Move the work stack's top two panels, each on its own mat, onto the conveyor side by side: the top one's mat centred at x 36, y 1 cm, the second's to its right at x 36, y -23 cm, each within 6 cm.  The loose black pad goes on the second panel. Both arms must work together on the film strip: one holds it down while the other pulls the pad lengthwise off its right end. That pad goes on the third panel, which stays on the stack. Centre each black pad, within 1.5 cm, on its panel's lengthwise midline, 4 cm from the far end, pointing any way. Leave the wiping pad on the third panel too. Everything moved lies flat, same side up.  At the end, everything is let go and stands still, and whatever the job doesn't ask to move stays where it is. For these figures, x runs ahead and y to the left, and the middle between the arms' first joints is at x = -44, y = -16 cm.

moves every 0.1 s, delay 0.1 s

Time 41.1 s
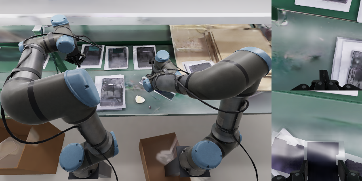C558 R535734419497598518599500517052 L410687416500600500599500517000

R499479501
R499484501
R499493501
hold
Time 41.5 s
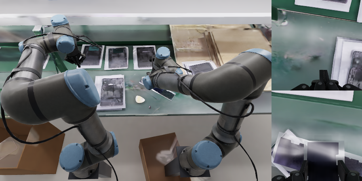C558 R535728419497598518599500517052 L410687416500600500599500517000

hold
R499499503
R496498510
R491497521
R487497533499501500490
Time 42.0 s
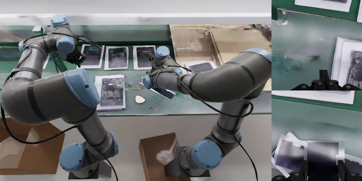C558 R534727421497598518599500517052 L410687416500600500599500517000

R483497543
R481496551499502500490
R480496558
R480497563500503500490
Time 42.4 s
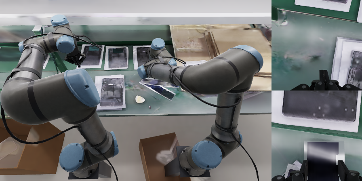C558 R528726437497598517599500515052 L410687416500600500599500517000

R481499567
R482501568500503500490
R485502568
R488504566499503500490
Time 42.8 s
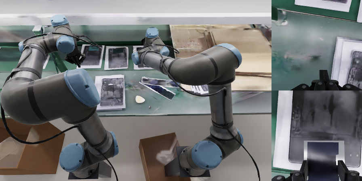C558 R522725461497598518599500512052 L410687416500600500599500517000

R492506563
R496508560499503499490
R498508554
R501510548500503499490
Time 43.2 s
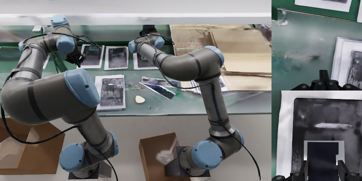C558 R519726484498599517600500509052 L410687416500600500599500517000

R504510541
R506511535
R507509529500502500490
R506509523
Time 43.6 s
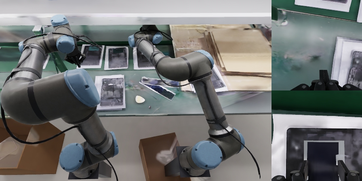C558 R520729499499598518600500507052 L410687416500600500599500517000

R506507516
R504505509
R503503503
R502502501
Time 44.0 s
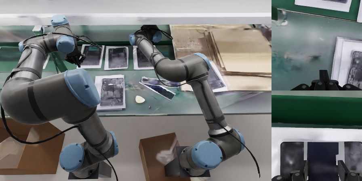C558 R522731504499598518600500506052 L410687416500600500599500517000

R502502500
R502502500
hold
hold
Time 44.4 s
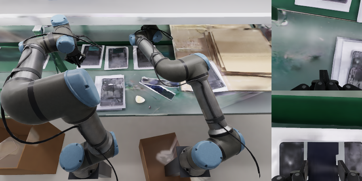C558 R522731504499598517600500506052 L410687416500600500599500517000

hold
R499504502
R497508504
R497509504
R498507502
R499503500
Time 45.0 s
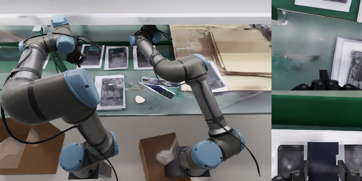C558 R522734505499598517600500506052 L410687416500600500599500517000

hold
R500501500500500500530
R499500500500500500530
R499500500500500500530
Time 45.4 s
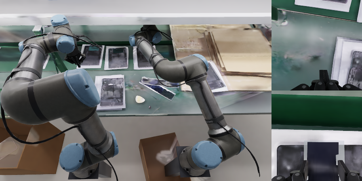C558 R522734505499598517600500506055 L410687416500600500599500517000

R500500500500500500522
R500495500500500500509
R500490500
R500481489
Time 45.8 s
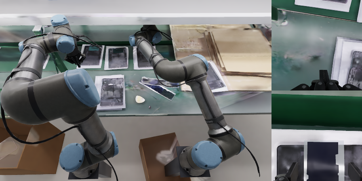C558 R522734505499599517600500506082 L410687416500600500599500517000

R500473479
R500478481
R499488492
R500497500
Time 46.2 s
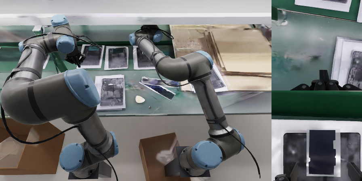C558 R522727500499599517600500506082 L410687416500600500599500517000

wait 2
R500499499
R503499496500497499500
R508499490499492499500
R514498484498487498500
R519498478498484497500
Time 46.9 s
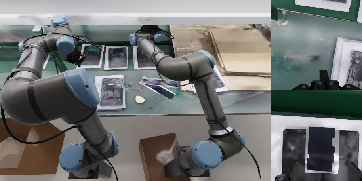C558 R522727498500599517600499509082 L410687416500600500599500517000

R524497473498481496500
R528498466498478496500
R532498460498475497500
R534500454497474497500
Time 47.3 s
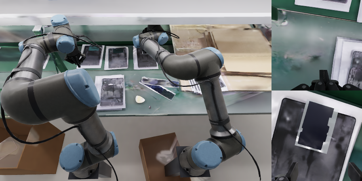C558 R531726487500599513593495536082 L410687416500600500599500517000

R537500448497472497500
R538502443497471496500
R540503438497470497500
R540504436496471497500
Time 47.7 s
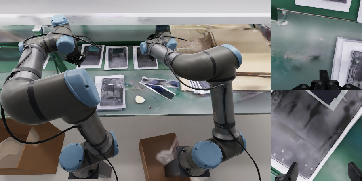C558 R543727467500600510575494566082 L410687416500600500599500517000

R541506434496472498500
R539507433496473498500
R537508433497474499500
R534508437497475499500
